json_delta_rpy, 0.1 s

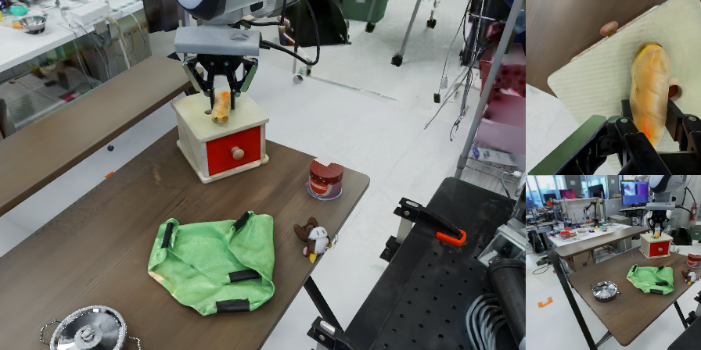R 758 -142 125, 0 0 -100, 81 58 0, 34. Camera 208 438 610, 47 -60 -64, -79 -61 0

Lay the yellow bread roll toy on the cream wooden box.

{"arm": {"position": {"x": 0.2, "y": -0.4, "z": 0.3}, "grip": 0.57}}
